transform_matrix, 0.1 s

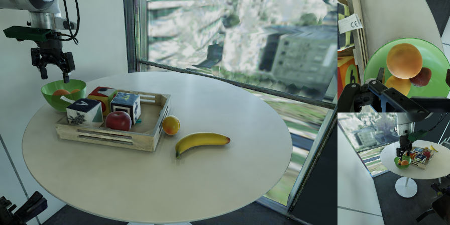R 514 294 117, -10 -2 -99, -32 95 1, 88. Camera 166 -416 398, 72 48 -50, 57 -82 3
matrix: -0.943 -0.316 -0.099 0.514 -0.316 0.949 -0.020 0.294 0.100 0.013 -0.995 0.117; gripper: 0.088

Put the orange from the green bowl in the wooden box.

matrix: -0.928 -0.365 -0.069 0.519 -0.364 0.931 -0.026 0.289 0.074 0.001 -0.997 0.108; gripper: 0.087
